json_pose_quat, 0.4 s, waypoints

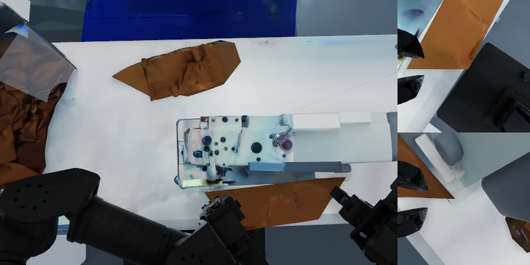R 251 -380 42, 24 -16 -96, -57 -82 0, 28. L 220 -50 42, 0 -1 -100, -57 82 -1, 27. Camera 321 20 862, 11 -3 -99, 0 -100 3
{"right": {"position": [0.251, -0.380, 0.042], "rotation": [0.042, 0.944, -0.296, 0.140], "gripper": 0.028}, "left": {"position": [0.220, -0.050, 0.042], "rotation": [0.002, 0.301, -0.954, 0.005], "gripper": 0.027}}

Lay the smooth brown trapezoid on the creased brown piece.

{"right": {"position": [0.263, -0.379, 0.014], "rotation": [0.042, 0.941, -0.305, 0.140]}, "left": {"position": [0.224, -0.047, 0.017], "rotation": [0.002, 0.303, -0.953, 0.004], "gripper": 0.028}}
